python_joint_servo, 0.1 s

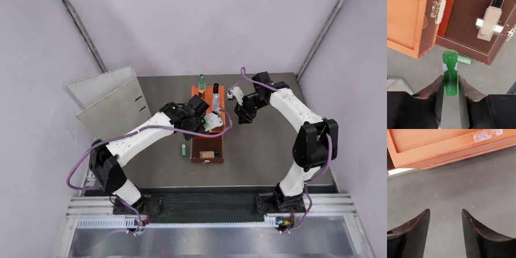R joints 13 100 84 -54 -29 -54, 360 -163 145, 17 55 -82, 95 -30 -1, 44. L joints -48 91 84 -56 -3 29, 260 58 186, 32 -29 -90, -93 -27 -24, 18. Camera -155 30 924, 51 3 -86, -1 -100 -4
right.servo_j([0.223, 1.749, 1.472, -0.941, -0.507, -0.947])
right.gripper.move(0.044)
left.servo_j([-0.842, 1.595, 1.461, -0.986, -0.047, 0.507])
left.gripper.move(0.018)

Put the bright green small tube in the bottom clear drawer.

right.servo_j([0.221, 1.744, 1.476, -0.942, -0.510, -0.948])
left.servo_j([-0.853, 1.682, 1.390, -0.815, 0.041, 0.633])
left.gripper.move(0.000)
